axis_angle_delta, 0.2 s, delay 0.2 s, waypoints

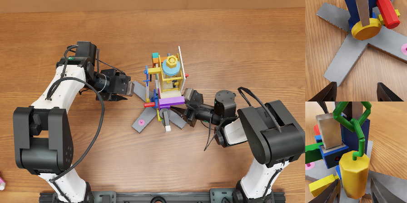R 316 -44 71, 39 88 -27, 91 -41 0, 35. L 351 121 99, 4 -63 -77, -97 16 -17, 45. Camera 21 36 913, 34 -1 -94, -2 -100 0

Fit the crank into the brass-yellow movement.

right position: 0.0 -0.2 0.0; rotation: -0.83 0.53 0.17 0.5; gripper: 3.5
left position: -2.9 5.1 1.0; rotation: 0.23 0.48 0.85 20.4; gripper: 4.5
